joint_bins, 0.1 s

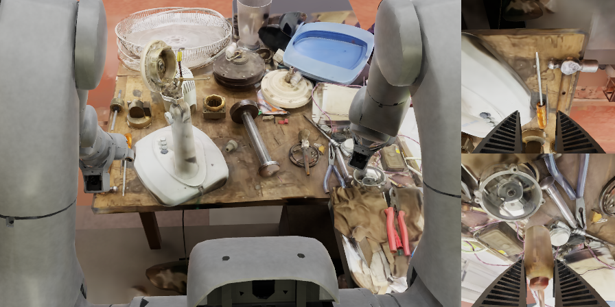R joints 101 11 174 -130 34 -15 1, 556 -371 119, 55 -34 -76, 54 84 0, 39. L joints -104 -11 -168 -136 -3 14 17, 527 283 102, 54 0 -84, 0 100 0, 49. Camera -121 36 868, 65 -4 -76, -4 -100 1

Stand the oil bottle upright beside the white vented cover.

129 128 128 128 127 129 128 54 128 128 128 128 128 128 128 106
